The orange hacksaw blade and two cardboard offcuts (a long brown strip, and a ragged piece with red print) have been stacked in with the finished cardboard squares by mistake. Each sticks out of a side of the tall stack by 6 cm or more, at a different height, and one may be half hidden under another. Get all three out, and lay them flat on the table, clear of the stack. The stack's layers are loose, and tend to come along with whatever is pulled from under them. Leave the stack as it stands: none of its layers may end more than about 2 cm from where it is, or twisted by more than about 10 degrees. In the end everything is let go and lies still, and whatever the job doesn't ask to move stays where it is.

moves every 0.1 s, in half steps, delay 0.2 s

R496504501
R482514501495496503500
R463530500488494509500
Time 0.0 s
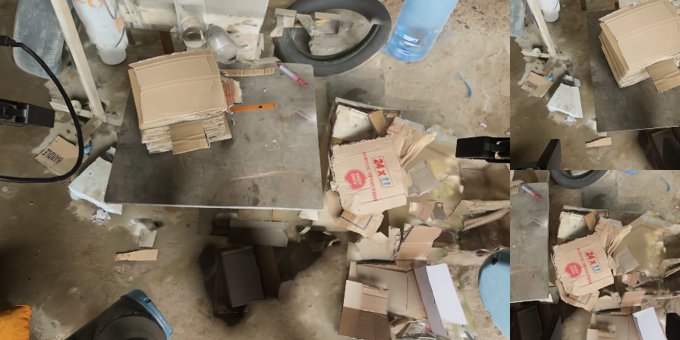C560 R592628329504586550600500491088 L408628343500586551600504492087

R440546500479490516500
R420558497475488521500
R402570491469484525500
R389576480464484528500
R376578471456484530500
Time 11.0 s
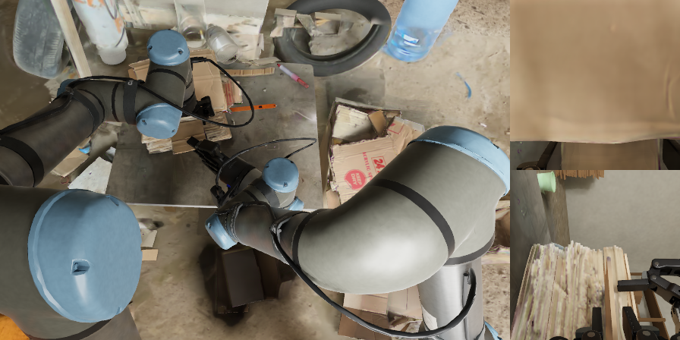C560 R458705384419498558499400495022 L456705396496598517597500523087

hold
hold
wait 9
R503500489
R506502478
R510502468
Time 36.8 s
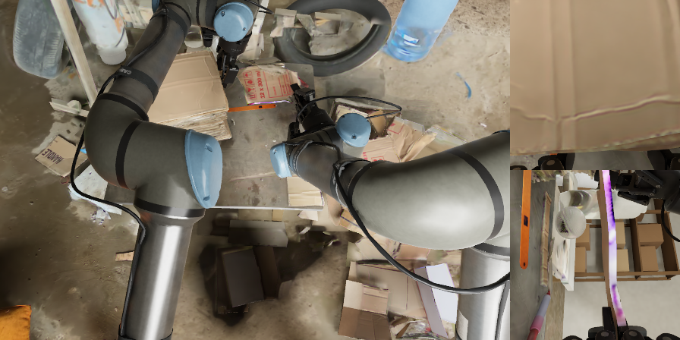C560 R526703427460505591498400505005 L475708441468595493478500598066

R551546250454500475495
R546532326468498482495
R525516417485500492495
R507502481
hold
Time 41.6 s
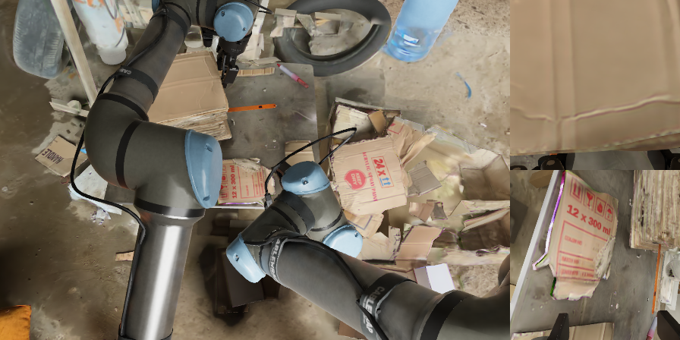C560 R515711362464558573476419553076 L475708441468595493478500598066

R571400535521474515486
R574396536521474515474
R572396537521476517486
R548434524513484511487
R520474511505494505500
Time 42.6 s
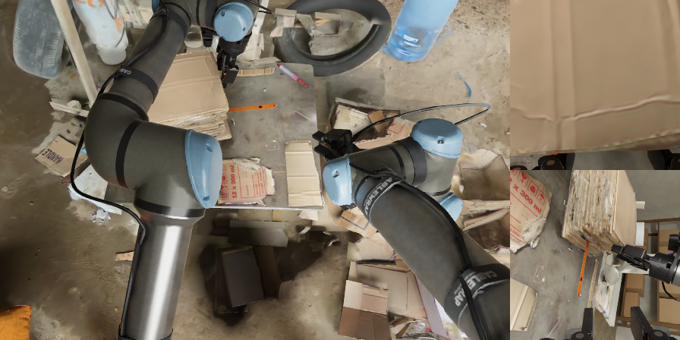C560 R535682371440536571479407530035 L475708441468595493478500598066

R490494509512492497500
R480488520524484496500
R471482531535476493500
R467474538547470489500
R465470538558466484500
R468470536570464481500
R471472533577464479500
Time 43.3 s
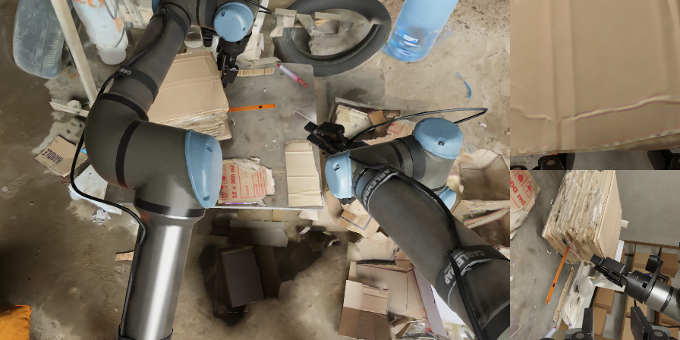C560 R530678377430523568471404503035 L475708441468595493478500598066

R478476525584464475500
R484484517588466474500
R492492508590468472500
R499504502590472472500
R505512497586476473500
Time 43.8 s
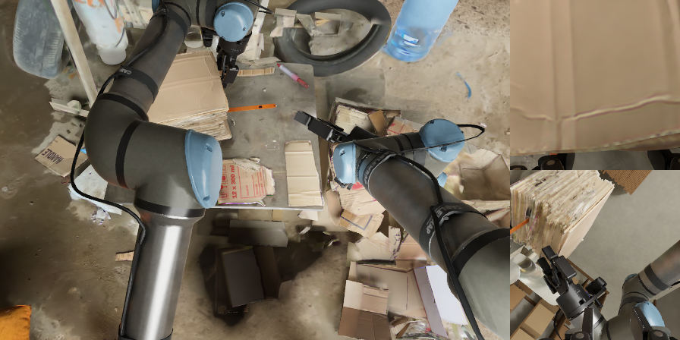C560 R524673382415498552464430438035 L475708441468595493478500598066

R510522491581480476500
R512526491571484479500
R512528491561486481500
R511522493546490486500
R507516496529494492500
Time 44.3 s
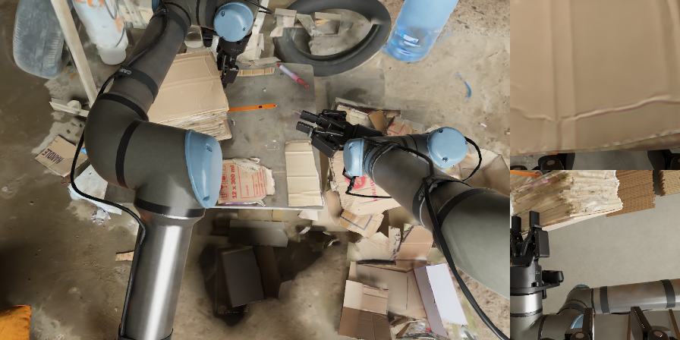C560 R526676381406489532470489405035 L475708441468595493478500598066

R504508499512498497500
hold
hold
hold
hold
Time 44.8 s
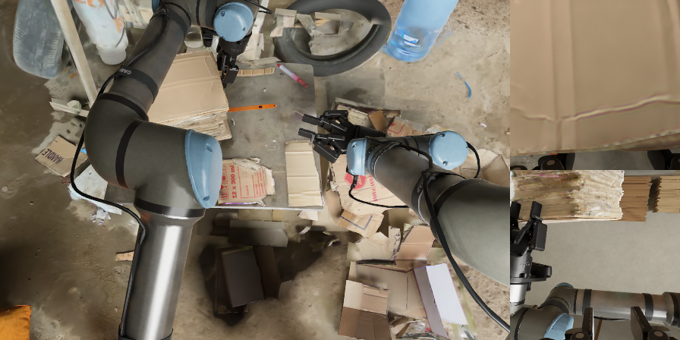C560 R527679380404489526473506404035 L475708441468595493478500598066

R501500502504500499500
R494498502512496497500
R486496502523492494500
R478494502537488490500
R472494503548484487500
R468496504560480486500
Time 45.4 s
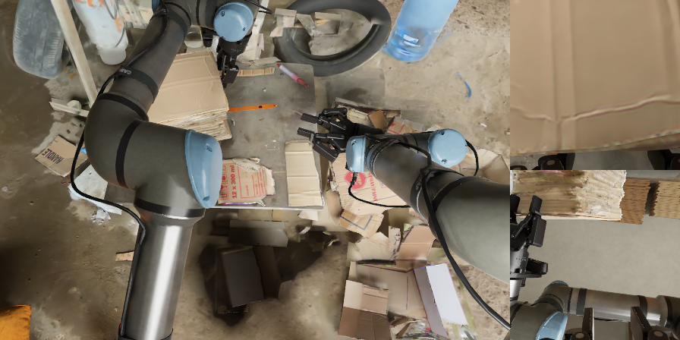C560 R525678381403489522476516404035 L475708441468595493478500598066

R464500506568476484500
R464508506578474483500
R465514507587470483500
R468524511595468483500
R470532519599466484500
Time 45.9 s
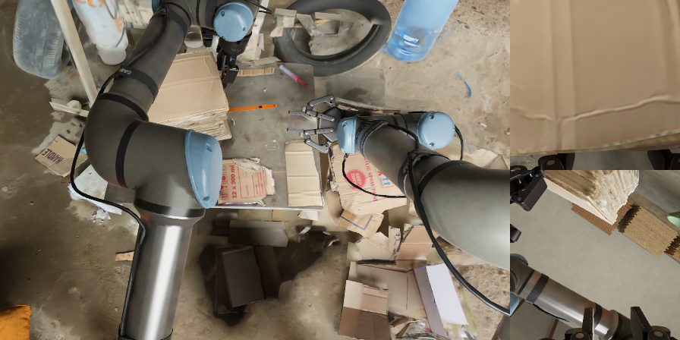C560 R519678382400494504494558419035 L475708441468595493478500598066

R474540526604464484500
R476546533604462486500
R482554542606460486500
R485558554607458488500
R492560562605456488500
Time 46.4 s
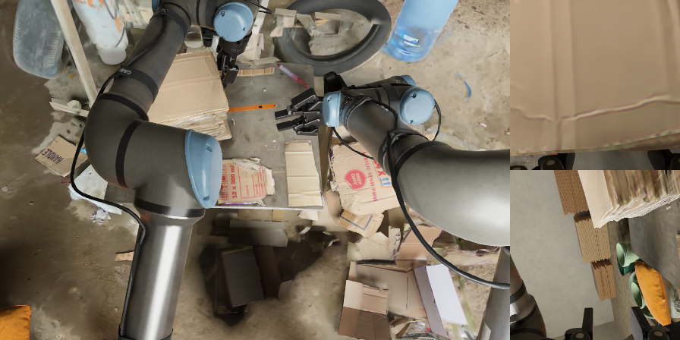C560 R512686387404517478519598494035 L475708441468595493478500598066

R494560570600456487500
R499558579596458487500
R498554585592458488500
R501548587586458487500
R503540586579460487500
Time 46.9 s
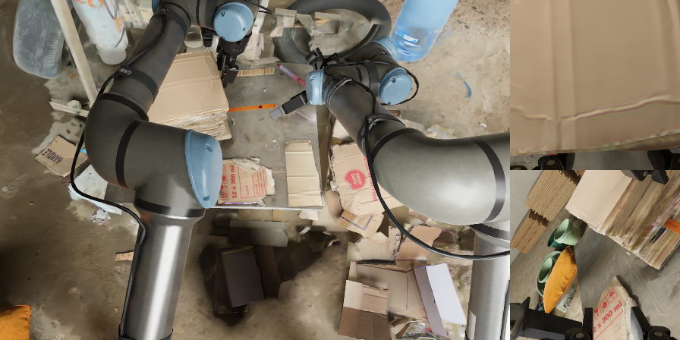C560 R511699403416548473516568572035 L475708441468595493478500598066

R504534584571464485500
R504526578560468486500
R504520569550472486500
R502514555541476489500
R501510541529482492500
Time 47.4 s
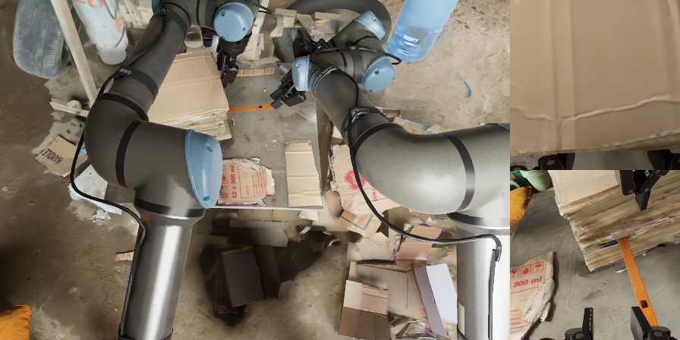C560 R512707422429569485494516599035 L475708441468595493478500598066

R500506525517490495500
R499504513508496498500
hold
hold
hold
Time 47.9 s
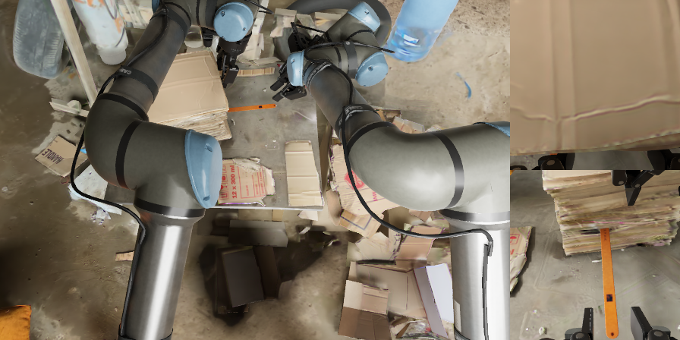C560 R513709429434574491485499599035 L475708441468595493478500598066

hold
R496508499499500502500 L507508494499500502505
R494514500 L516514490500500506505
R494520500 L522520488498500509505
R494520500499500502500 L519522485498500509508
R493522498 L509524481498500507507
R491522498499500504500 L504526476498500507507
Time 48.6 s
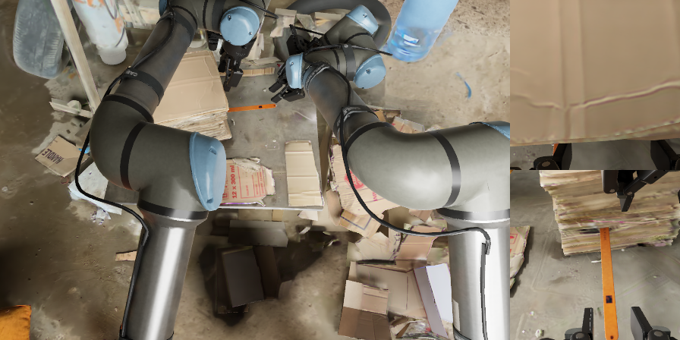C560 R512711429433574490485499599035 L477709440466594492478500598071

R494522500 L504520478500500506500
R494522500499500504500 L505518480500500506500
R494520500 L505516480500500506509
R493520498 L504514482500500506509
R494518500499500502500 L502514483500500506508
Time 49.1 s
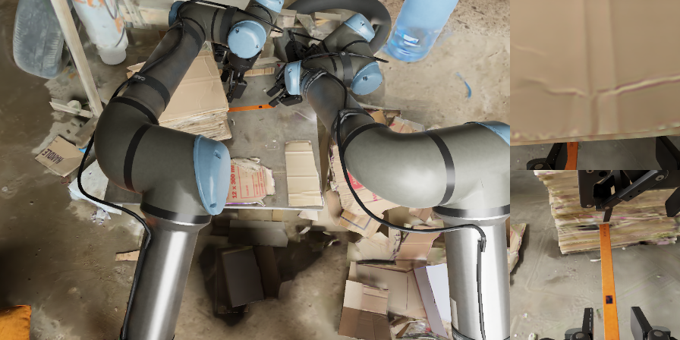C560 R510716430431572490484499599035 L478716435460591490477501597078

R493516498 L502512485
R496514499 L500510485499500504500
R498512499501500502500 L503508487
R498512499 L501508489499500504500
R496512499 L501510489
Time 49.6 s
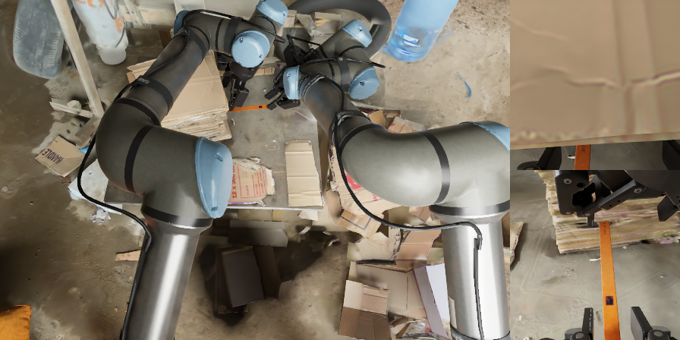C560 R509719430430571490484499599035 L478720431457590489477501597087

R498510499499500502500 L502506491501500504500
R496508499 L501508489
R498506499 L502502493
R500508500 L502502493501502502500
R500506500 L503500497
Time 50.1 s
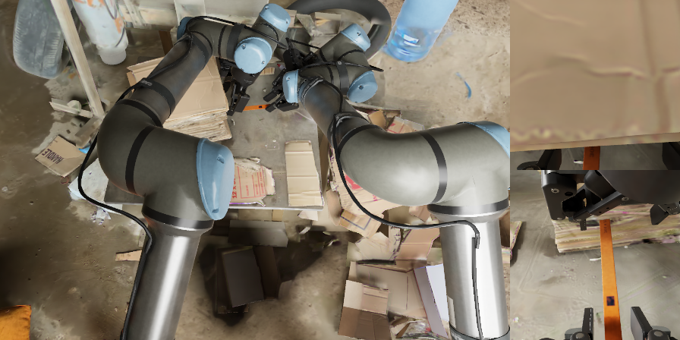C560 R508721429429570489484499599035 L478723429455588489477500597087

R498506501 L501498496
R498504499 L499498496
R498504499 L497500495
R498504499 L497498497
L498498499
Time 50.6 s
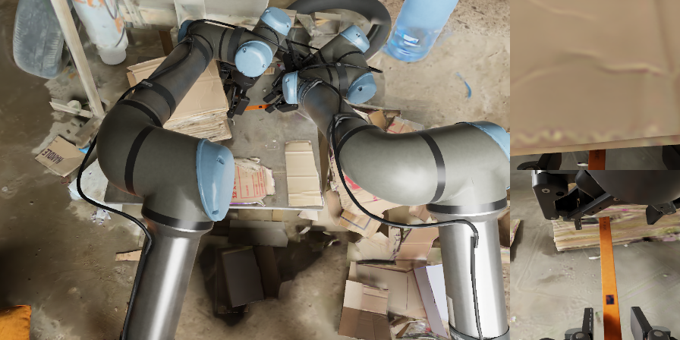C560 R508723430429570489484499599035 L478724428454588489478500597087

R498504499 L498498499
R499504498 L498498499
R498506499 L495498497
R499506498 L495498497
R498506499 L495498497
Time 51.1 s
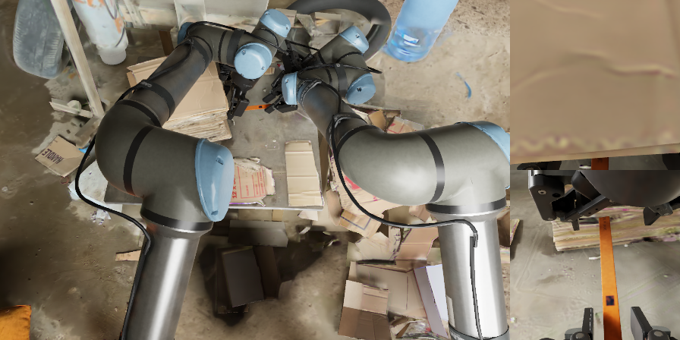C560 R507723429429570490484499599035 L477725427454588489478500598087

R499504498 L497498497
R498506499 L497498497
R499506498 L495498497
R499504498 L496498499
R500502500500500500464 L498496501
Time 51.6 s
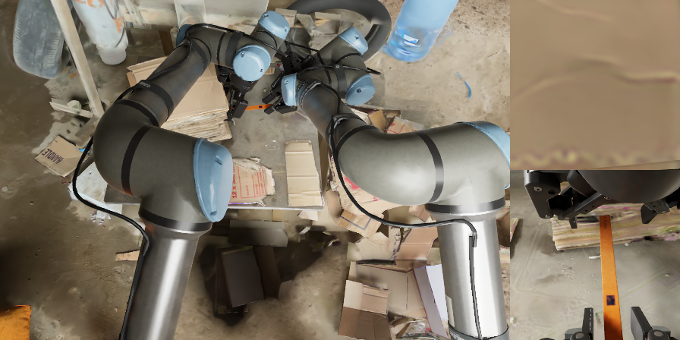C560 R507724429429570490484499599035 L476725426454588489478500598087

R499502498500500500464 L500496500
R500502500500500500465 L500496500
R500500500500500500480
R500500500498500501485
R500500500498500501485
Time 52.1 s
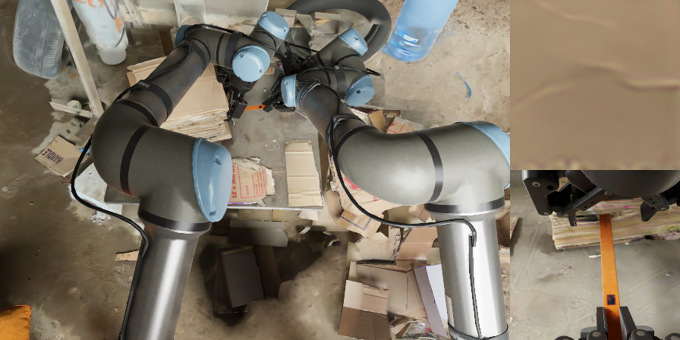C560 R507724429429570490484499599015 L476725426454588489478500598087

R500500500500500500485
hold
hold
hold
hold
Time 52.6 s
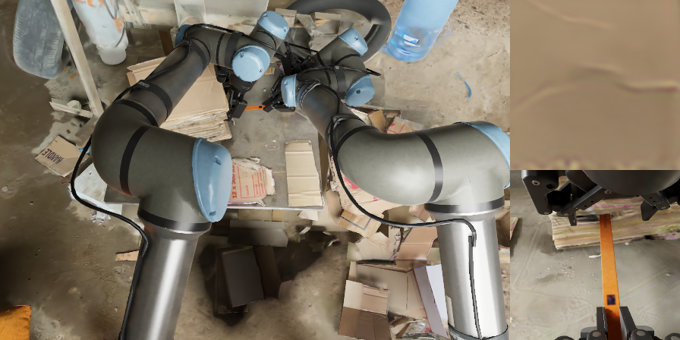C560 R507724429429569489484499599015 L476725426454588490478500598087

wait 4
R502488499501500496490
R506476500502500491490
R508472500501502489490
R518482504500502494490
R524490506
R533496508
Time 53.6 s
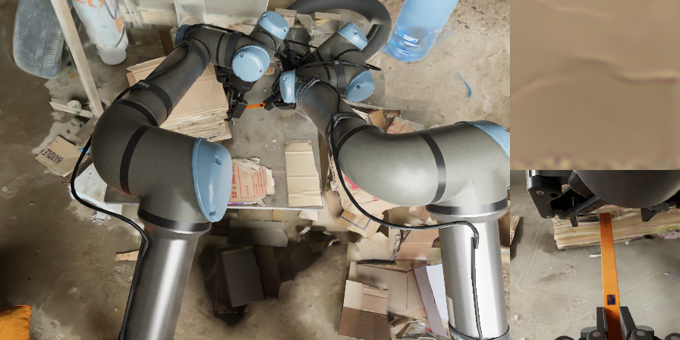C560 R508722429432573490484499599015 L476725426454588490478500598087

R535498507
R535498507
R535500507
R535500507
R535500507
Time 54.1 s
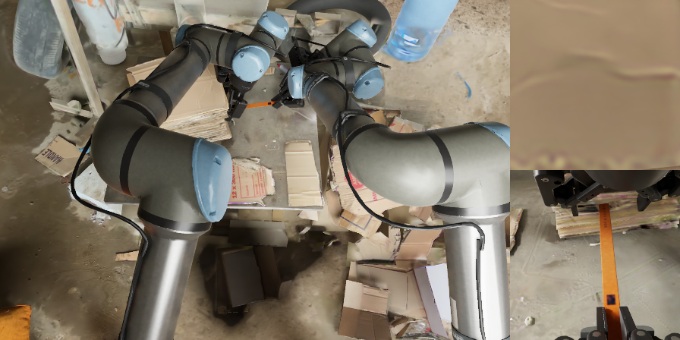C560 R514721430433573490485499599015 L476725426454588490478500598087

R535500507
R535500507
R537500507
R535500507
R535500507
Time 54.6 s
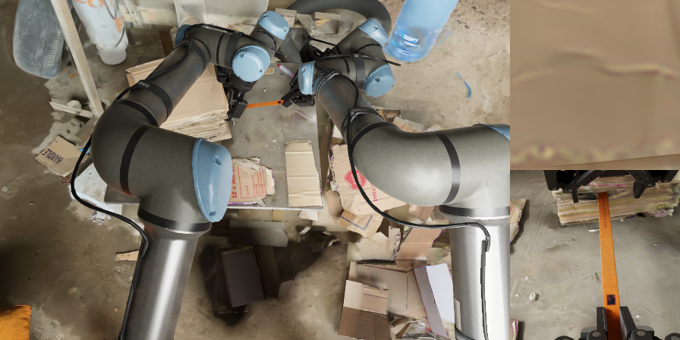C560 R522721432433573490485499599015 L476725426454588490478500598087

R535500507
R537500507
R535500507
R535500507
R535500507
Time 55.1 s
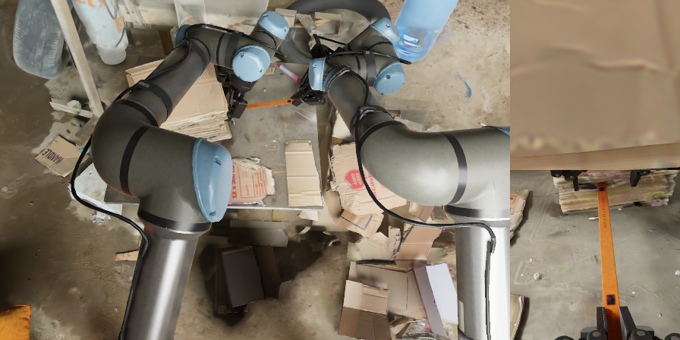C560 R529721433433573490485499599015 L476725426454588490478500598087

R537500507
R537500507
R535500507
R535500507
R535502507
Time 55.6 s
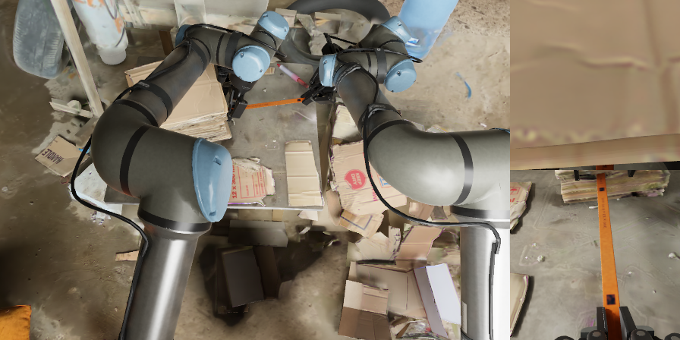C560 R537721434433573490485499599015 L476725426454588490478500598087

R535500507
R537500507
R537500507
R537502507
R535500505
